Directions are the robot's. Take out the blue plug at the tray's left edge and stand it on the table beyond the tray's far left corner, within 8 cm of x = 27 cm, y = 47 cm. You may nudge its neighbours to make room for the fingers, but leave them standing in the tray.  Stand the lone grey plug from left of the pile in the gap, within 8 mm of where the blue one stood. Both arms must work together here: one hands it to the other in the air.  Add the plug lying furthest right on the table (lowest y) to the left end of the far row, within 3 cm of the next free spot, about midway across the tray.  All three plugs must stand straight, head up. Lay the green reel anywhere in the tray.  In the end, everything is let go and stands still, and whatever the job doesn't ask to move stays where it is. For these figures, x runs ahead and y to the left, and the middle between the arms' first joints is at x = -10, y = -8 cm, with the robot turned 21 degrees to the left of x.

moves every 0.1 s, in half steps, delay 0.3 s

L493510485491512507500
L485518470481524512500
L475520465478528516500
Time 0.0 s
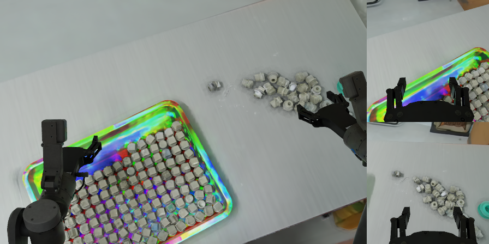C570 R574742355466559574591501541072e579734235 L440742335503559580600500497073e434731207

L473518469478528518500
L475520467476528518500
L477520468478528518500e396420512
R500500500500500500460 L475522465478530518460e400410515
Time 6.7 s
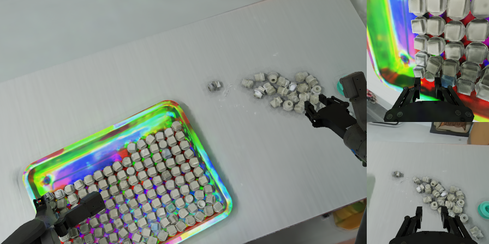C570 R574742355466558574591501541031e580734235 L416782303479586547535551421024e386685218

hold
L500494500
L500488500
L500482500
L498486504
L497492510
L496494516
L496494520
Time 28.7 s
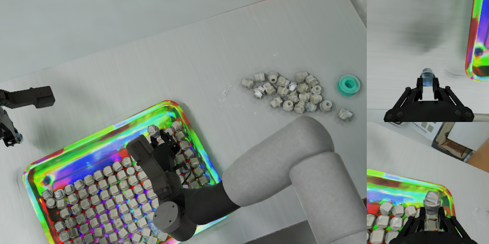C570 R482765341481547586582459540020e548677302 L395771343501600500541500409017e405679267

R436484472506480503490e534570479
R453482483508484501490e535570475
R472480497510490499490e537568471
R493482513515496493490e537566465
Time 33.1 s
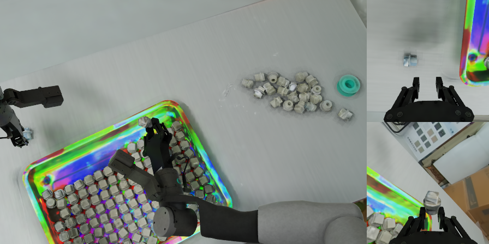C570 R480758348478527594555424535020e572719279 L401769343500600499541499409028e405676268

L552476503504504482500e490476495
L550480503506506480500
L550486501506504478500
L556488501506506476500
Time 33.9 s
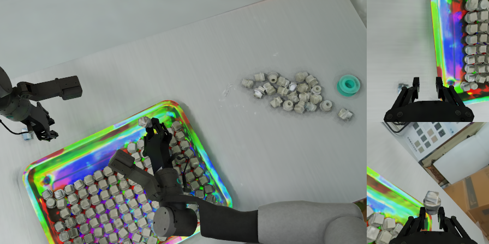C570 R480758348478527594555424535020e572719279 L423759344523597504535496406028e401672265

L556490499504506476500e498498500
L552490501506506478500
L558490502506506476500
L556492499504506476500
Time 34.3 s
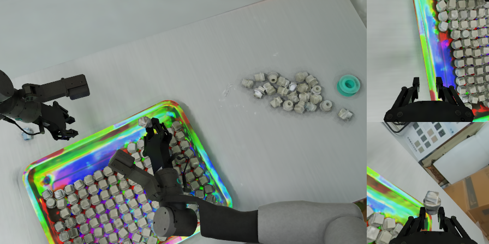C570 R480758348478527594555424535020e572719279 L436757345541591506530493405028e401674264

L556492501506506476500
L558492502506506476500
L558492500504504476500
L558490502504504476500
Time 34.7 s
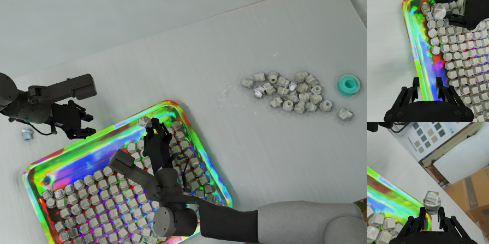C570 R480758348478527594555424535020e572719279 L447754345556583508525493403028e401676263

L532496501503504486500
L528498501503504488500
L534494499503504486500
L538496498501504486500e507502507
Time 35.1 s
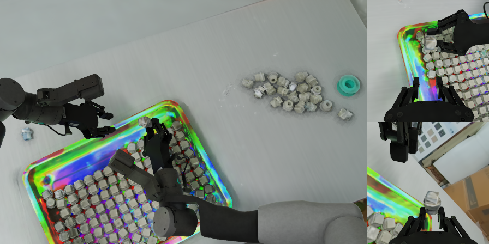C570 R480758348478527594555424535020e572719279 L459752346569572509520493402028e402680264

L520498498501502492500e503496506
L512500501502502498500
L516494504502500496500
L520494500
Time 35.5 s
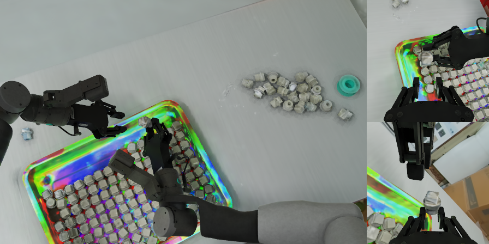C570 R480758348478527594555424535020e572719279 L465751346576565508517493402028e404681265

L518498498500502496500
L516498500
L514498499500502496500
L514496499
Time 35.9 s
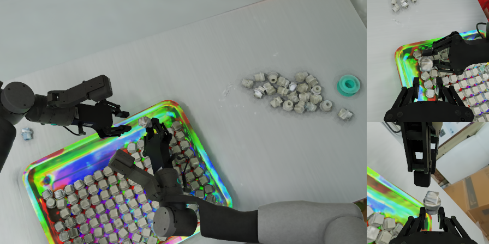C570 R480758348478527594555424535020e572719279 L468751346577563509517494402028e404681265

L510500499
L506500499
hold
hold
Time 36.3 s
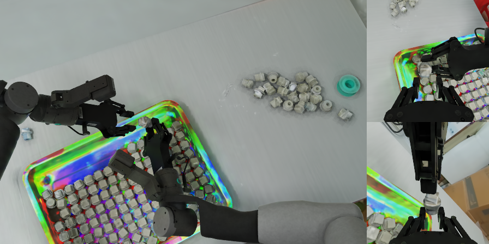C570 R480758348478527594555424535020e572719279 L471750346578561509516494401028e405682266

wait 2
L506508505504502498500
L511514507508504497500
L512518505508504497500
L506510503
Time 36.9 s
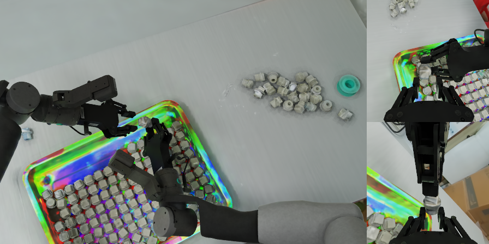C570 R480758348478527594555424535020e572719279 L472750346579561509515494401028e405682266

L506508503504502500500
L510508505506504499500
L512512503506504499500
L510512503504504498500
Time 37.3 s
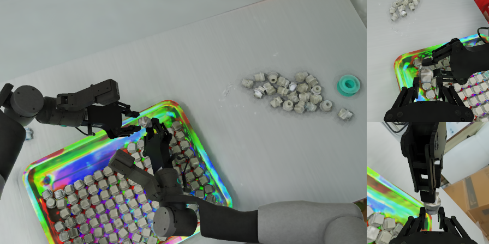C570 R480758348478527594555424535020e572719279 L474753347580559510513498401028e407684267

L508508503504504498500
L504504500502502500472
L500502498500500500472
L500502500500500500483
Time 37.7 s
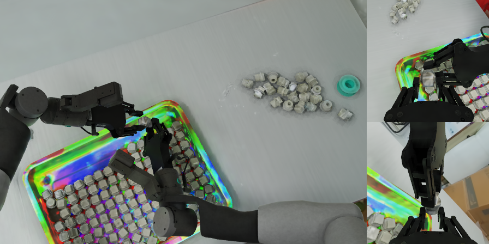C570 R480758348478527594555424535020e572719279 L475754348581558510511502401028e408686268

L498502500500500500484
L498500500500500500484
L498500500500500502484
hold
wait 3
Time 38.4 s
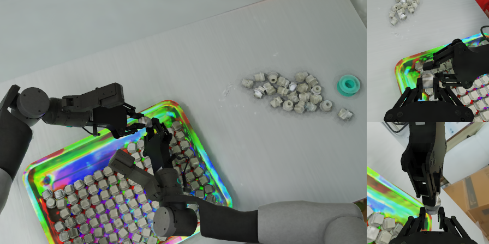C570 R480758348478527594555424535020e572719279 L476755348581558510511502401017e409686268

R500500500500500500518
R500500500500500500518
R502500502500500500515
R502500500
R500500500
hold
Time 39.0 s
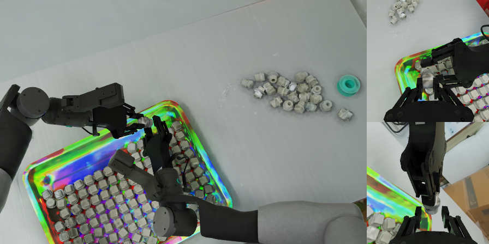C570 R480758348478527594555424535035e572719279 L476755348581558510510502401017e409686268

hold
R519496488 L488494495
R539494476 L475488490
R554500481494500499500 L467490485500500502490
R557504491488500499500 L470494481497498506490
R560504504484504496500e554500481 L472498477497496510490
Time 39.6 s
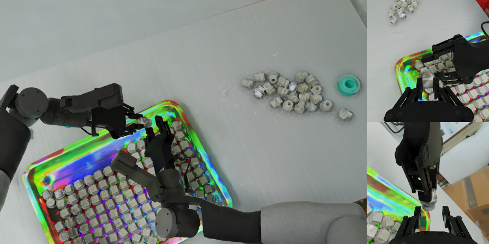C570 R482757348478527594555424535036e574719279 L475754347581558510510503401017e408686268

R559502510482504496500e550498481 L472500477497496512490
R561504510482504498500 L472500475497498514490
R561504514482504498500 L474502475497498514490
R559502514482504498500 L474502473497496512490
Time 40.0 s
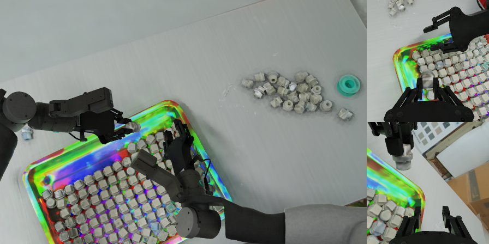C570 R494758346479536591554426541036e586718276 L468753343577562511513501401017e402682263

R559498516484504496500 L474504473497496512490
R559500514484504496500 L474504473497496514490
R559502514482504496500 L476504474497496514490
R561502516482504496500 L476504474497496512490
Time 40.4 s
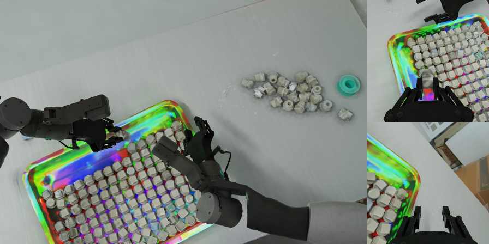C570 R507760348482548586554432550036e596715275 L462754338571570511515500401017e397679258

R561498518484504496500e539458514 L474506473495496512490
R561500516484504496500e539454516 L474506473495496514490
R559500516484504496500 L476506476497496514490
R559502514482504496500 L476504474497498512490
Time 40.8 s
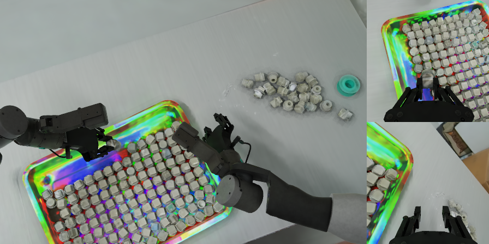C570 R519762350486560579553438557036e604709276 L457755333563577511519499402017e394676253

R561500516482504496500 L474504473497498512490
R561498516484504496500 L474506473497496514490
R561502516484504496500e527450511 L476506474497496514490
R563504516482506496500e525446512 L476504474495496512490
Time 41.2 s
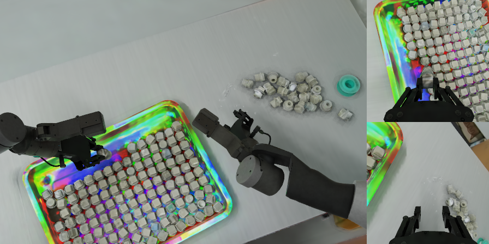C570 R531763352489571570553444564036e611701277 L452757328555583510521498402017e391673249

R565502518484504494500 L474504473495496512490
R565502516484504494500 L474506473497496514490
R565504516482504494500 L476506474497496514490
R565504518482506496500 L476504474497496512490
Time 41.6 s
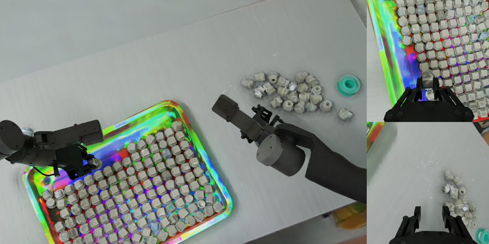C570 R542764354492579560554452569036e616692279 L446758323547588509525497403017e389671245

R567502518484506496500 L476504476497496512490
R567504516484504494500e509454511 L476506474497496514490
R565504516482504494500e505452515 L476506474497496514490
R565502516482504494496 L476506474495496512490
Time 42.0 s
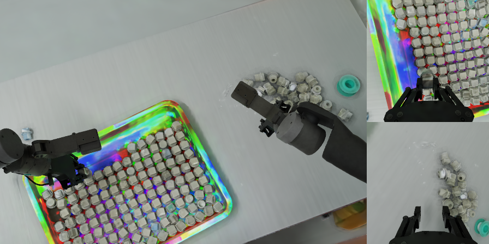C570 R554765356495587549555461574036e619685279 L441759317538592508528497404017e387670242

R567502518484506494500 L474504475495496512490
R569504517482506494500 L474504473495496514490
R567504516482504494500 L477506472497498514490
R565504516484504494500 L479506472497498512490
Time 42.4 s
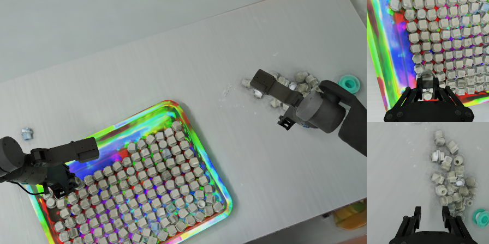C570 R566766358499593537555469578035e620677281 L436761312528596507532497405017e386668239

R563504516484504496500 L477506472495496512490
R563504516482506496500e480468524 L476508474495496512490
R563502516482506494500e475468528 L476510474495496512490
R565502516482504494500 L476514474495496514490
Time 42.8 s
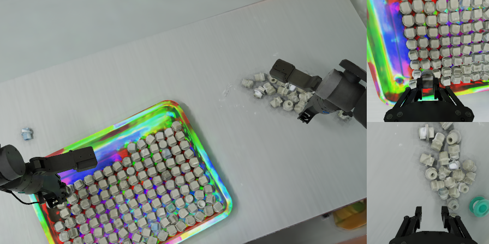C570 R579768360502597525556479580033e619672284 L430762307519598505535498406017e386667236

R567504516484504494500 L478516474497496514490
R567510516484504494500 L482520476497496512490
R563514516482504494500 L482524478495496512490
R539508510490504495500 L489518485495498508490
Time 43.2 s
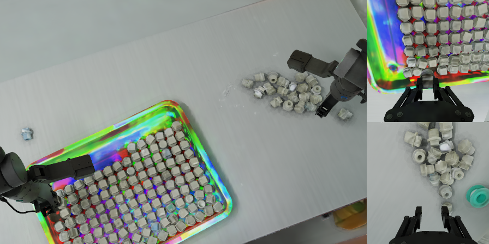C570 R591769362505599511558488580033e614668289 L425764302509600502538499407017e385667234

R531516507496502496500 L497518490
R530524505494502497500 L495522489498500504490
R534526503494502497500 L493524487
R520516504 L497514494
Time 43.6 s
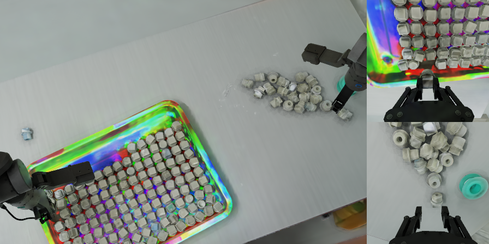C570 R600770364507600502560494580033e608668294 L422767299503600500540499408017e385668234

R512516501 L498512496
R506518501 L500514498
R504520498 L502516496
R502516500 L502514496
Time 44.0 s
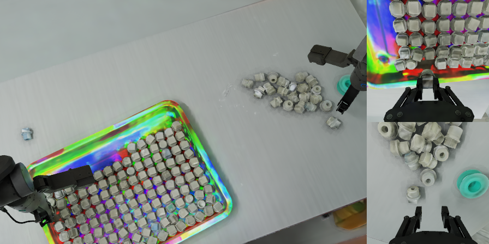C570 R605775365508600499560496580033e604672296 L420771297501600500540499409017e385668235

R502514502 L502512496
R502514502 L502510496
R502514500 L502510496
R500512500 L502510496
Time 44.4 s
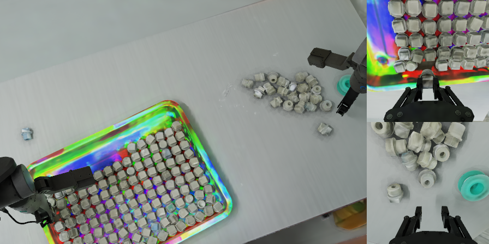C570 R606778365508600499560496580033e603674296 L420773297501600500540500409017e385669235

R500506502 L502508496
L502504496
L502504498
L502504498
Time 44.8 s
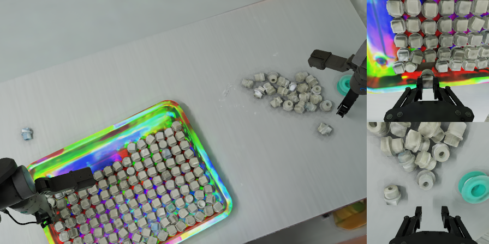C570 R607780365509600499560496580033e602676296 L420774297501600500540500409017e386669235

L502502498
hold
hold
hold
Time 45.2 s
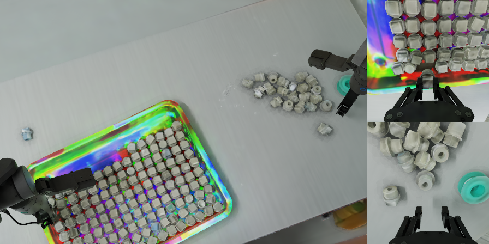C570 R607780365508600499560496580033e602675296 L420774297501600500540499408017e386670236

R483494486498500500500
R466486475498498502500
R456482472
R458482474498498502500
R473488483
R479492488
R480496482498500502500
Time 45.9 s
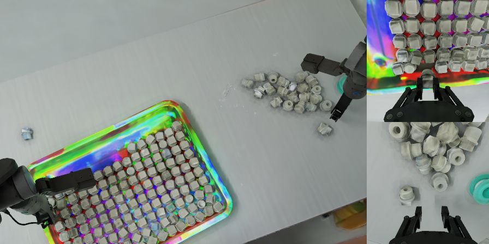C570 R600778361508600498560497580033e606672295 L420775297501600500540499408017e386670236

R474496481
R485496489
R491504493
R492508495
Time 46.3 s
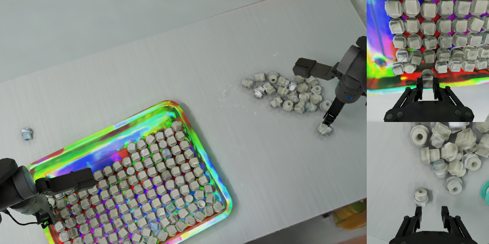C570 R595777357506600496559499581033e608671294 L420775297501600500540499408017e386670236

R493512493
R493510493
R493510493
R493510493
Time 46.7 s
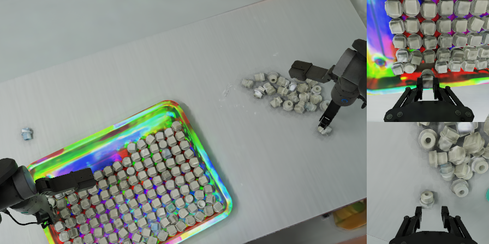C570 R593778356506600496559499581033e608671293 L420775297501600500540499408017e386670236

R495510493498500500500
R496506496
hold
hold
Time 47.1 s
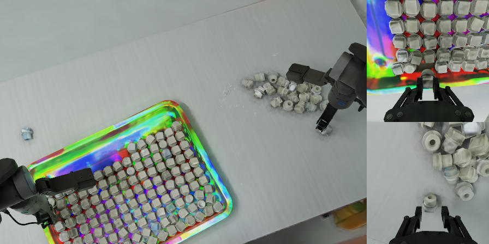C570 R592780355506600496559499581033e608672293 L420775297501600499540499408017e386670236

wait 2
R502504498498502502500 L498504500
R502510498498504502500 L498506498
R502514500498506502500 L498508500
R500512502498506502500 L498508500
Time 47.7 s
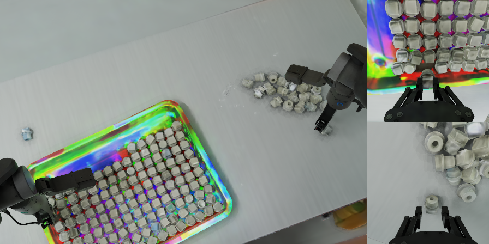C570 R591781354506600495559501581033e607673294 L420775297501600499540499408017e386670236

R500510502498506502500 L498508500
R500512502 L498508500
R500512502498504502500 L498508502
R498512502498506502500 L498508502
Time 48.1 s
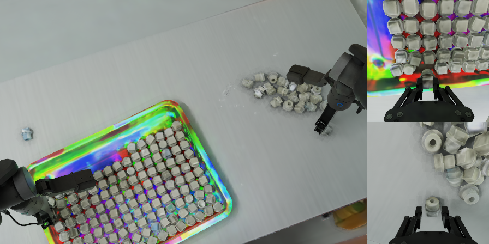C570 R592783354504600493562503579033e606674294 L420776297501600499540499408017e386670236

R500512502 L500508500
R500512500 L500508500
R500512502 L498508500
R498512502 L498508502
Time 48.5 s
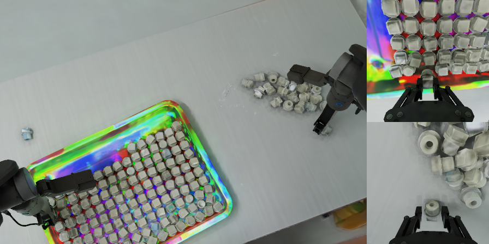C570 R592786354503600491565505576033e604677295 L420777297501600499540499408017e386671236

R498506502 L500508502
R500502502 L500508502
L500508500
L498510500
